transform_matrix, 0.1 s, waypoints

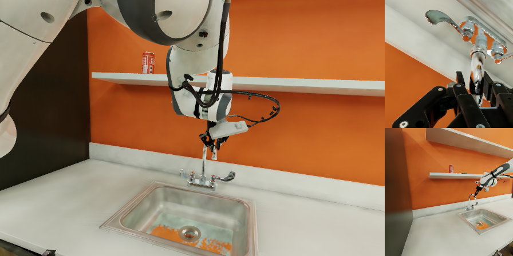R 704 -231 213, 49 6 -87, -53 81 -24, 28. Camera -83 -353 424, 95 27 -16, 29 -96 6
matrix: -0.692 -0.530 0.491 0.704 -0.578 0.814 0.063 -0.231 -0.433 -0.240 -0.869 0.213; gripper: 0.028

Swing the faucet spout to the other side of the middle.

matrix: -0.692 -0.527 0.494 0.702 -0.578 0.814 0.059 -0.234 -0.433 -0.244 -0.868 0.214
